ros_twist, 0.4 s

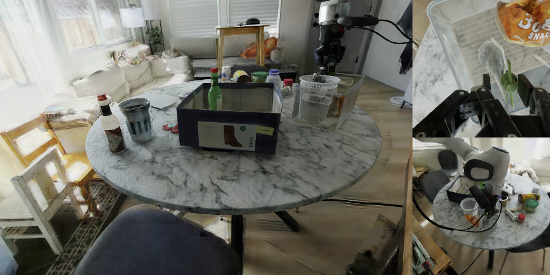R 440 -326 133, -13 9 -99, 39 92 3, 38. Camera 245 569 339, 59 -64 -49, -76 -65 -6

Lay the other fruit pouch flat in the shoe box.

twist: {linear: {x: 0.001, y: 0.000, z: 0.000}, angular: {x: 0.00, y: 0.00, z: 0.00}}
gripper: {position: 0.000}
